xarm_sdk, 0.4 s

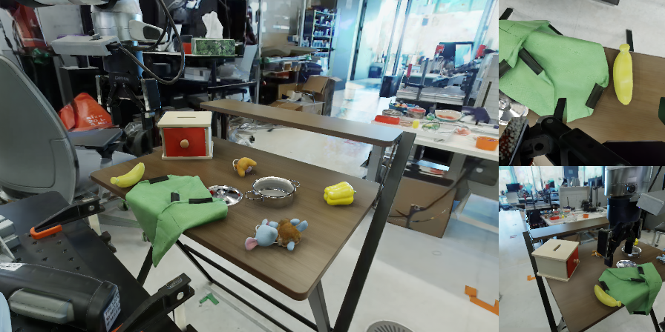R 476 253 151, -2 -4 -100, -32 95 -3, 89. Camera 236 -346 325, 65 65 -40, 71 -70 3
arm.set_servo_cartesian([476.2, 253.4, 150.8, -178.5, -1.9, -161.5])
arm.set_gripper_position(850)

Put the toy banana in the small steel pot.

arm.set_servo_cartesian([502.8, 295.0, 79.1, -180.3, 0.0, -156.3])
